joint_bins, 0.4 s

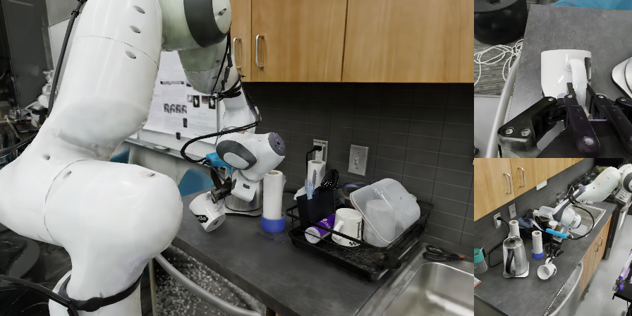R joints 27 24 -2 -121 81 136 44, 502 375 127, -2 75 -66, 100 6 3, 17. Camera -99 -395 520, 65 72 -25, 74 -67 -1

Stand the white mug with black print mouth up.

129 120 127 126 124 129 134 0
